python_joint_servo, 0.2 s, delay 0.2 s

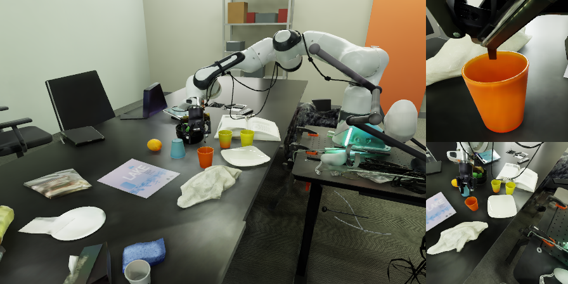R joints -27 75 46 -71 -10 114 -102, 648 182 110, -31 59 -75, 94 33 -14, 65. Camera 98 1264 614, 37 -85 -38, -92 -39 -1
arm.servo_j([-0.469, 1.313, 0.798, -1.241, -0.175, 1.985, -1.788])
arm.gripper.move(0.065)

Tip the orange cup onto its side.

arm.servo_j([-0.457, 1.323, 0.787, -1.277, -0.176, 2.039, -1.786])
arm.gripper.move(0.028)
